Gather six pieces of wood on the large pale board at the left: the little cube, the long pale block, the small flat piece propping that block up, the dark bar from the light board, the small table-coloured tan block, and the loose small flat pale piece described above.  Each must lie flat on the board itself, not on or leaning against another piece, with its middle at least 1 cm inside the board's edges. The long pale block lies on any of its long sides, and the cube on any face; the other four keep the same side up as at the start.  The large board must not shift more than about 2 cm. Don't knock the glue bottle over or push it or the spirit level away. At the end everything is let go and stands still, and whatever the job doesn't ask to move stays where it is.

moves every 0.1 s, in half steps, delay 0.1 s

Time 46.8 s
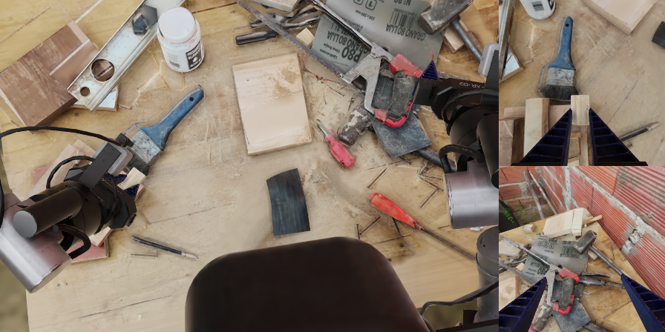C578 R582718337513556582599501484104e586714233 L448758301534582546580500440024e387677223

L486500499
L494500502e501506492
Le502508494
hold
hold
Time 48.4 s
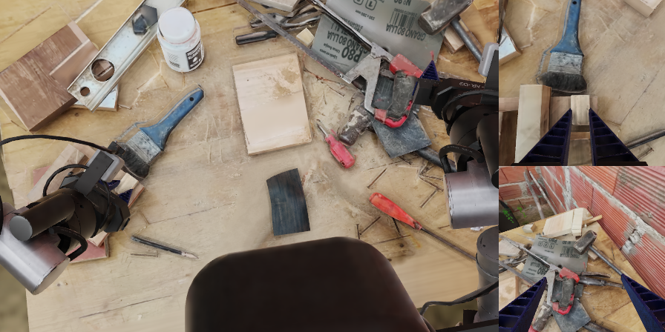C578 R582718337513556582599501484104e586714233 L445769301534582546581500442024e389682220

L500504498500500502511
hold
hold
hold
L502484498
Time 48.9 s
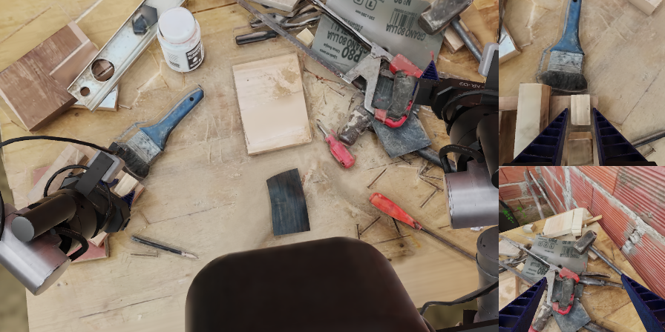C578 R582718337513556582599501484104e586714233 L445770301533582546581500442035e389682220

L502470500
L496432502491500507500
L496404502481500515500
L501394514480502519540
L501406510478502520540
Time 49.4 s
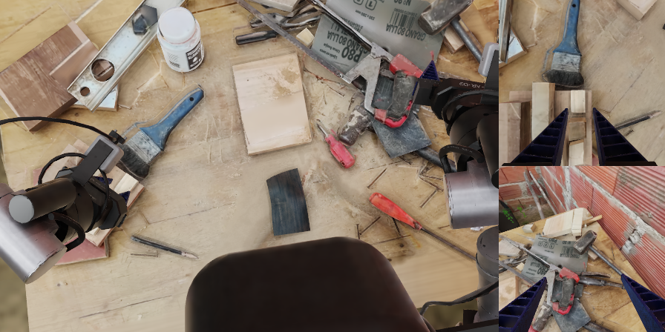C578 R582718337513556582599501484104e586714233 L445756299527589537582499442042e387675225

L499434510487502515540
L503456512495502508522
L500482504498500502510
L502490506
L500496502
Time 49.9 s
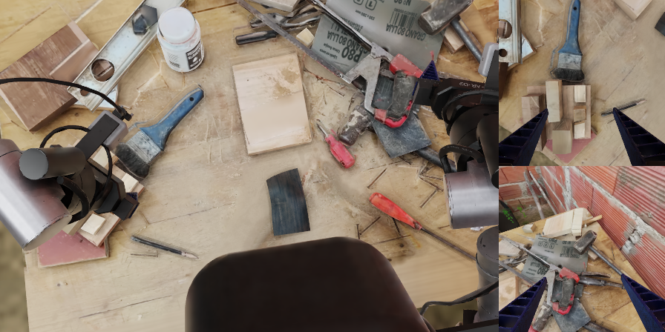C578 R582718337513556582599501484104e586714233 L445744300520594528581500442090e388670236

hold
L496498502
L496498502
hold
hold
hold
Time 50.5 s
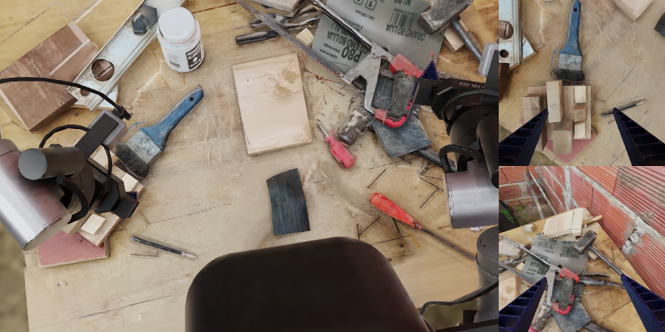C578 R582718337513556582599501484104e586714233 L445744300520594528581500442090e388670236

hold
hold
hold
hold
hold
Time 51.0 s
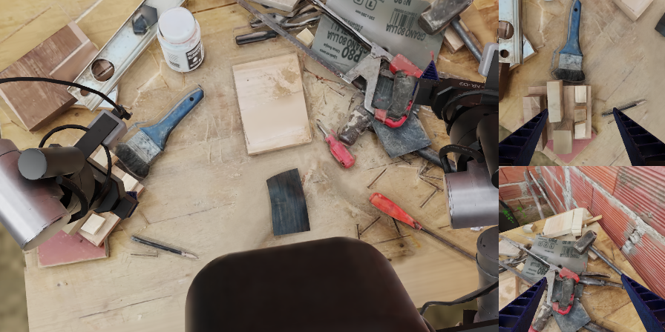C578 R582718337513556582599501484104e586714233 L445744300520594528581500442090e388670236

hold
hold
hold
hold
hold
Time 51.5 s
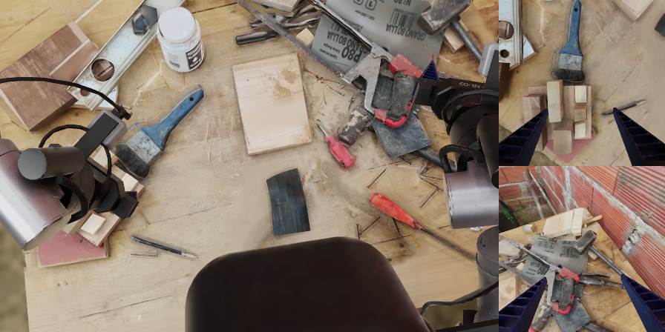C578 R582718337513556582599501484104e586714233 L445744300520594528581500442090e388670236

done
